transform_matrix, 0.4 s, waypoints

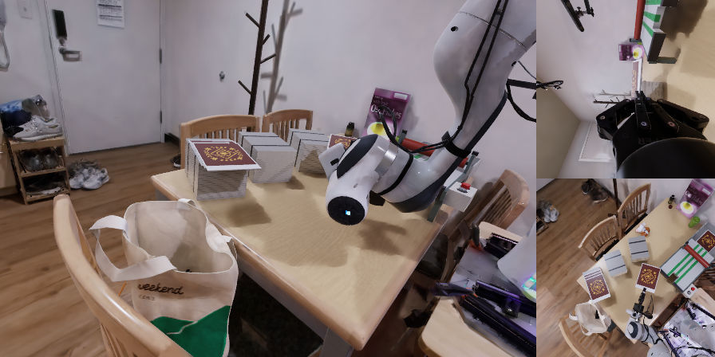R 487 56 186, 46 -89 2, -3 -3 -100, 4. Camera 152 821 439, 58 -70 -42, -71 -68 15
matrix: -0.890 -0.027 0.456 0.487 -0.455 -0.035 -0.890 0.056 0.040 -0.999 0.019 0.186; gripper: 0.004

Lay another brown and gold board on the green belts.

matrix: -0.964 -0.017 0.265 0.441 -0.265 -0.004 -0.964 -0.022 0.017 -1.000 -0.001 0.192; gripper: 0.000
